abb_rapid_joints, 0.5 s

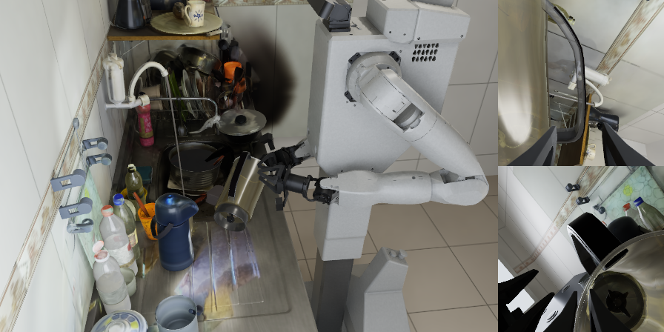R joints 38 -16 19 122 -44 8 29, 317 -13 245, 73 63 27, 64 -46 -62, 10. L joints -50 5 -8 -135 107 18 1, 319 83 272, 90 -43 4, 12 34 93, 38. Camera 491 1336 1174, -9 -82 -56, -99 10 0
T_ROB_R: MoveAbsJ [38.4,-16.5,18.6,122.0,-43.6,7.8,29.2], vmax, fine, tool0;
T_ROB_R: g_MoveTo 9.8;
T_ROB_L: MoveAbsJ [-49.8,4.7,-8.4,-135.0,107.0,18.1,1.3], vmax, fine, tool0;
T_ROB_L: g_MoveTo 37.6;

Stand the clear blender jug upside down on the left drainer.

T_ROB_R: MoveAbsJ [38.3,-16.5,18.7,122.0,-43.7,7.9,29.1], vmax, fine, tool0;
T_ROB_R: g_MoveTo 0.2;
T_ROB_L: MoveAbsJ [-45.7,4.4,-10.1,-133.6,107.2,16.4,-1.3], vmax, fine, tool0;
T_ROB_L: g_MoveTo 37.3;
